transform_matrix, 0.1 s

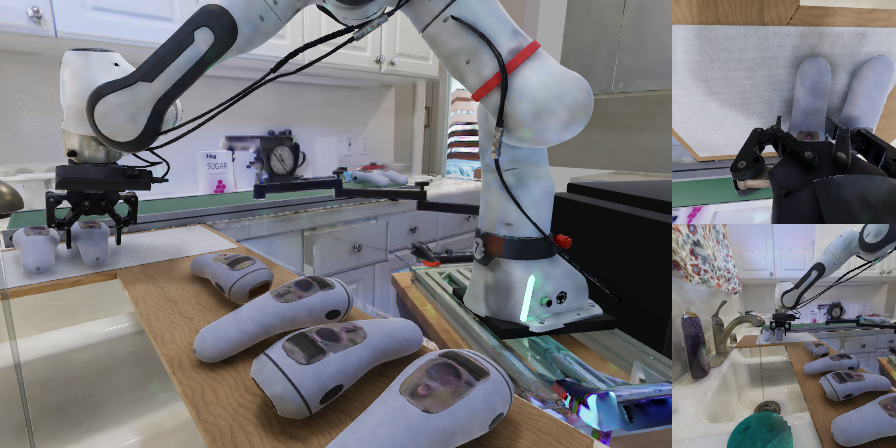R 732 -201 33, 19 -19 -96, 89 45 9, 76. Camera 400 591 237, -16 -96 -22, -99 17 0
matrix: -0.420 0.888 0.189 0.732 0.871 0.452 -0.190 -0.201 -0.255 0.085 -0.963 0.033; gripper: 0.076

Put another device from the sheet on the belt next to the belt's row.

matrix: -0.422 0.886 0.194 0.736 0.868 0.456 -0.195 -0.203 -0.262 0.086 -0.961 0.033; gripper: 0.072
